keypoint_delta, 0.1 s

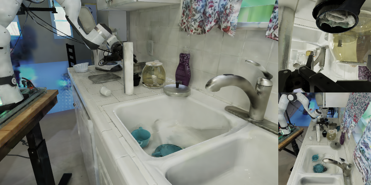R -44 231 1108, 64 49 -60, 65 8 76, 88. Camera 367, 0 36 93, 100 0 0

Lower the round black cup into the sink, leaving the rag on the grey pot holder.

R506508500501497499503492498
